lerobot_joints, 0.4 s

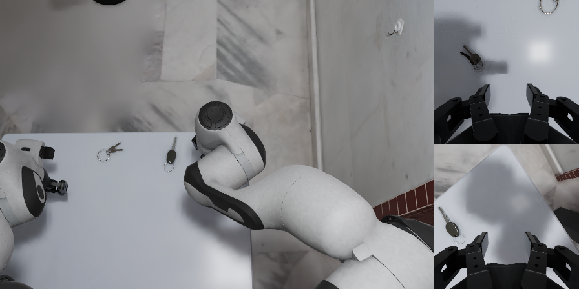R joints 20 11 15 -130 -4 140 27, 438 9 154, 0 1 -100, -57 -82 -1, 50. L joints 27 -9 -2 -159 0 150 -18, 347 460 133, -1 0 -100, -5 -100 0, 50. Camera 126 -5 1239, 31 1 -95, 3 -100 0
{"right_j1.pos": 20.2, "right_j2.pos": 10.8, "right_j3.pos": 14.8, "right_j4.pos": -129.8, "right_j5.pos": -4.1, "right_j6.pos": 140.5, "right_j7.pos": 27.4, "right_grip.pos": 58, "left_j1.pos": 26.9, "left_j2.pos": -8.7, "left_j3.pos": -2.2, "left_j4.pos": -159.0, "left_j5.pos": 0.0, "left_j6.pos": 149.8, "left_j7.pos": -17.5, "left_grip.pos": 59}

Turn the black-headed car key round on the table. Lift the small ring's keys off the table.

{"right_j1.pos": 24.9, "right_j2.pos": 30.0, "right_j3.pos": 15.9, "right_j4.pos": -110.5, "right_j5.pos": -12.0, "right_j6.pos": 138.7, "right_j7.pos": 20.3, "right_grip.pos": 59, "left_j1.pos": 30.9, "left_j2.pos": 5.2, "left_j3.pos": -0.4, "left_j4.pos": -154.0, "left_j5.pos": -0.3, "left_j6.pos": 159.2, "left_j7.pos": -35.7, "left_grip.pos": 59}
